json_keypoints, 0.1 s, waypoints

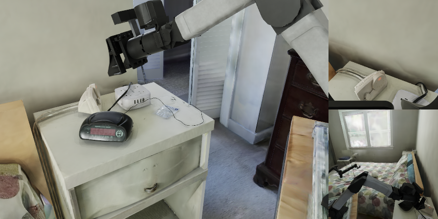R 620 192 332, 84 36 -39, 40 -92 0, 62. Camera -84 498 617, 73 -49 -49, -56 -83 0
{"arm": {"points": [518.7, 148.2, 379.5, 603.6, 229.7, 332.1, 636.3, 154.2, 332.3]}}

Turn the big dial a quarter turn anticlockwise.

{"arm": {"points": [541.8, 160.6, 360.4, 631.3, 240.2, 321.1, 661.4, 169.0, 321.3]}}
